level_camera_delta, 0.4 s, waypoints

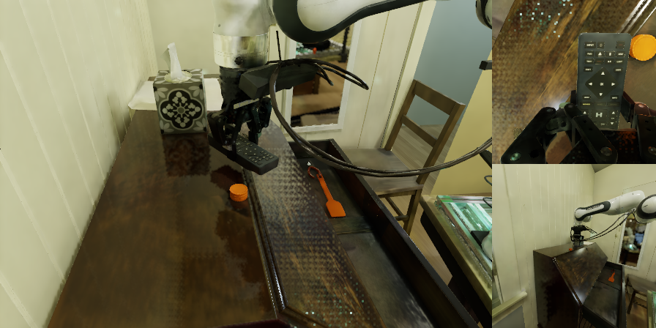R -7 305 533, 1 100 1, -74 1 -67, 53. Camera 744, 0 54 84, 100 0 0

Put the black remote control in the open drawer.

R602523522500501500460
